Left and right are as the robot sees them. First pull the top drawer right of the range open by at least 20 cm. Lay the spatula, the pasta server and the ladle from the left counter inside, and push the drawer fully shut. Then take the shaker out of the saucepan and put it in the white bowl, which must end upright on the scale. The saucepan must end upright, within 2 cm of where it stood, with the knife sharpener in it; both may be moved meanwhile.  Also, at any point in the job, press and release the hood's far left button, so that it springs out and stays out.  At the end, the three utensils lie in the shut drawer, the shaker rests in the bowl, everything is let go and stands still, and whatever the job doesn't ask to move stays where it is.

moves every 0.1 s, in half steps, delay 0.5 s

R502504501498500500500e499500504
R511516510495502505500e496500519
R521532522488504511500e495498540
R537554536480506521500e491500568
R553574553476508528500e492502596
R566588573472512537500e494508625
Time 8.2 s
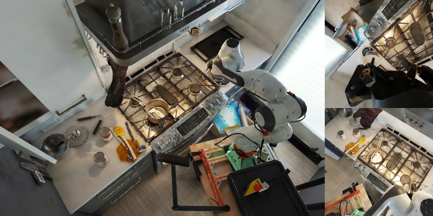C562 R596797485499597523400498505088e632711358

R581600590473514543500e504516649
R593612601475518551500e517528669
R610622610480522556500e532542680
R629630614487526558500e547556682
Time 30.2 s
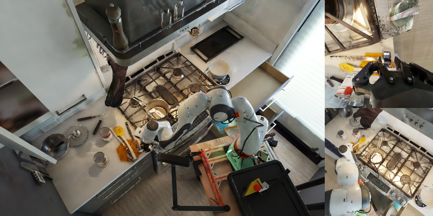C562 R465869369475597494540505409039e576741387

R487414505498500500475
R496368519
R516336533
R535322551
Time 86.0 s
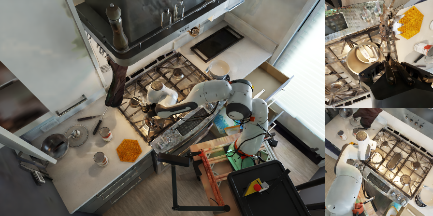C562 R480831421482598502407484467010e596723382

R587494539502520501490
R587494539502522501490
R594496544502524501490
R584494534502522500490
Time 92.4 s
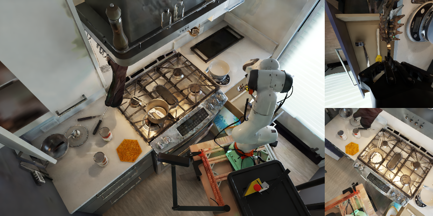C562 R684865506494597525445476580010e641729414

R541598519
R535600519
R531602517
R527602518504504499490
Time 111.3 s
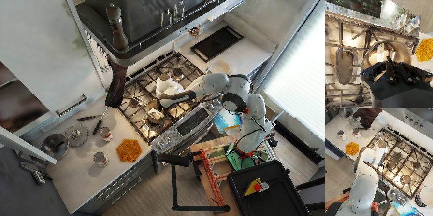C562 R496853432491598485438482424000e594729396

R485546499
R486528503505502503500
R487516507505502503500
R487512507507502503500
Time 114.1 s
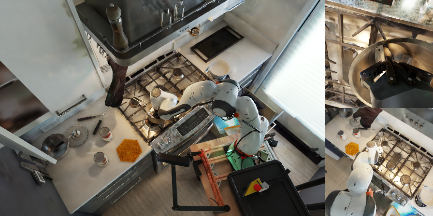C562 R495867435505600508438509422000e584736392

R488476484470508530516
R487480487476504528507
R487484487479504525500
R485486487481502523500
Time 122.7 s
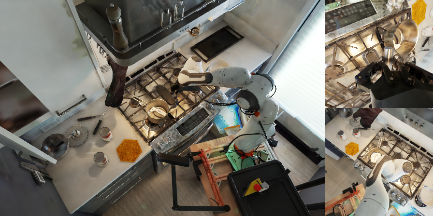C562 R524833463464593489409462482031e615717389

R587498556503538495490
R587498556503538495490
R589498555503536495490
R589500557503536493490
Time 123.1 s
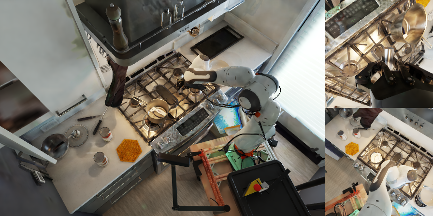C562 R536834472464593496407464500031e618716388

R589500557503536493490
R587502558504536493490
R585502558504534493490
R585504558503534493490
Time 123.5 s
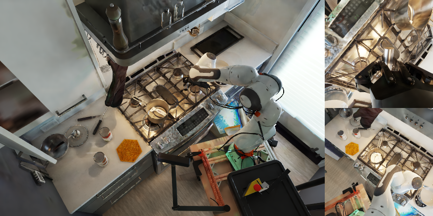C562 R548834481464593502408465518031e620716388

R584506561503534493490
R584508562503534493490
R583510567503534493490
R580512570503534493490
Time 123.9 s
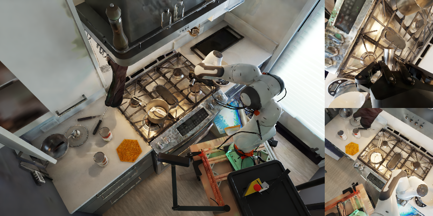C562 R560834490467594509412466534031e622716389

R579514574501534494490
R575514577501532494490
R576514581501532494490
R577514583503532493490
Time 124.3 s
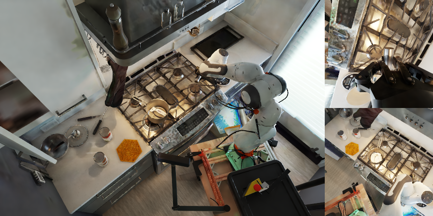C562 R573834498471595514419468549031e624716390

R577514583503532493490
R575514583502532491490
R575514583500532492490
R575514585501532494490
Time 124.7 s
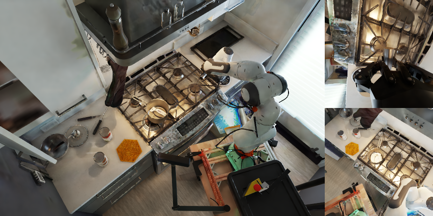C562 R585835506475595518428469563031e625717393

R575514585501532494490
R577518585501532494490
R577522585501532494490
R577526583500530492490
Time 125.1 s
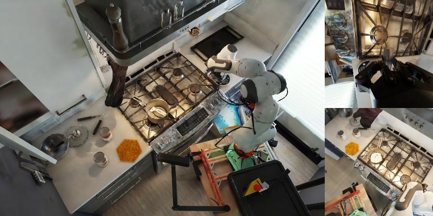C562 R596836515480596522439471574031e625719398

R570540580500526492490
R563556578500524492490
R558566575501522494490
R545582568501516494490
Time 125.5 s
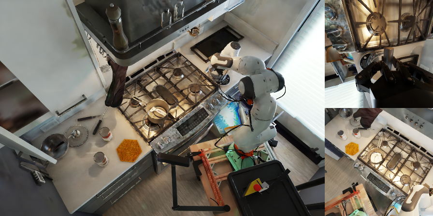C562 R607838525485596525452471583031e625722404

R533592562501512496490
R523598554501508496490
R511602549503506497490
R504602542
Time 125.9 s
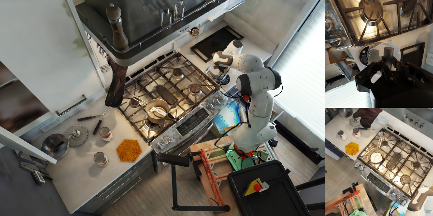C562 R617843533490596526463472589031e625727411

R498582535
R495562532
R497536530
R498518525
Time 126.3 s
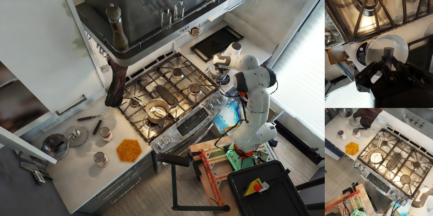C562 R622856538494597525467474591031e624735420

R499508523
R499506521
R498506519502498501514
R498506517502498500511
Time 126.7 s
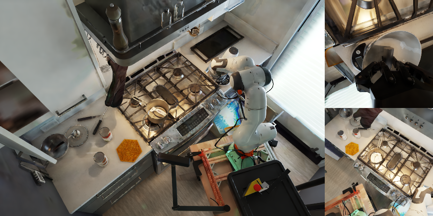C562 R622867540495597525469474591031e623741425

R498508517502498500511
R497508515
R501478504
R503448493
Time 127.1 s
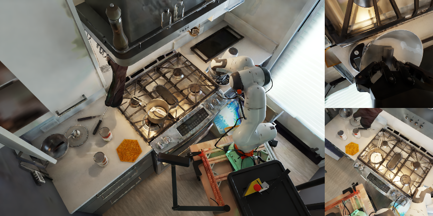C562 R622868541495596526469474591031e623742426

R505408478501496498500
R509374459501494498500
R521358431500486490460
R531354404500480482460
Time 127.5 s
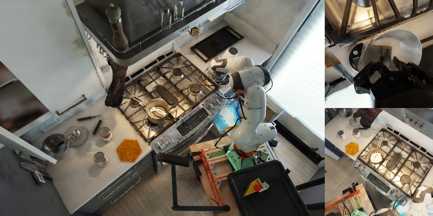C562 R622867542494596526469473591042e623741426

R526396408496482482462
R531406396497478478472
R539410392498474474481
R547402386501468467490
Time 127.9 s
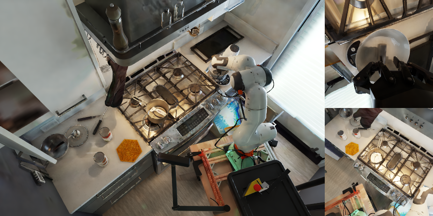C562 R622855543495595530468470590038e624736421

R550388380502466467500
R551382375504466466500
R548380372503466469500
R532418392501476479500
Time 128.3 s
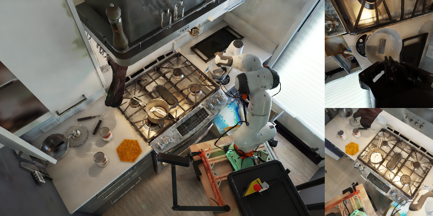C562 R627839536502595532455472585001e625726409

R515454416498486490500
R504486439495494497500
R500506457495496497500
R499510467495498497500
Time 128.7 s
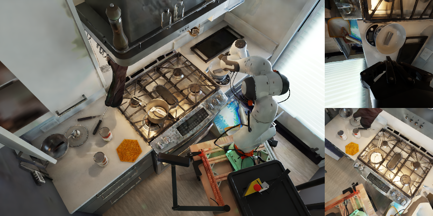C562 R635822526514592538436479574000e629717394

R501508471495498497500
R501502477
R502498483
R502494489
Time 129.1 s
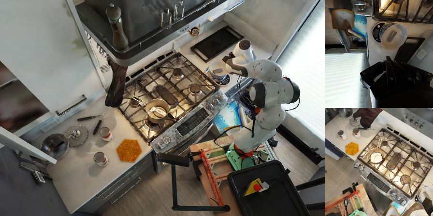C562 R637815519515591539432480571000e634713384

R501496494
hold
hold
R499502504
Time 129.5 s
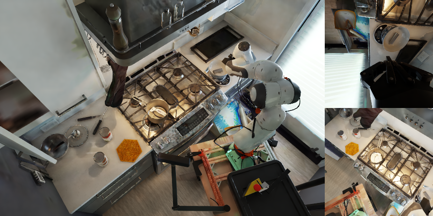C562 R637816516515591538431483570000e634713383

R499502504
R499502504
R501502504
R501502504
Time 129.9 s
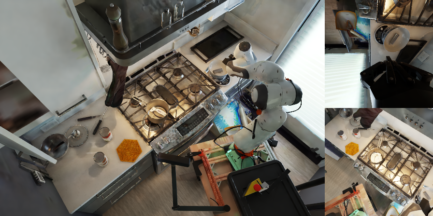C562 R637816515515591538431483570000e635712381

R501502504
R501502504
R489494507501496498500e498500500
R461472509505488495500e500498490
R415436514512474491500e504494472
R360390514522458489500e511490450
R310342503532444486500e524488429
R272302481541434484500e541488410
R332346475532450488500e539492427
R322328451537446489500e552496424
R308306426544438486500e569502424
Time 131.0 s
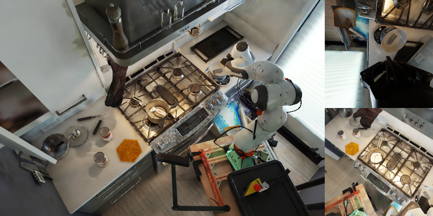C562 R628811516515589543423484562000e635712378

R352348436535450490500e556504442
R326316405543444492500e574510440
R321288373552438492500e592518444
R362334394542452494500e575516460
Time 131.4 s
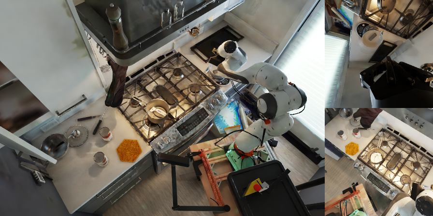C562 R598786515506579561408481533000e639711369

R359308362549446497500e592524464
R372292337555444499500e605532475
R404340370543456500500e583526485
R411324346546454506500e593534495
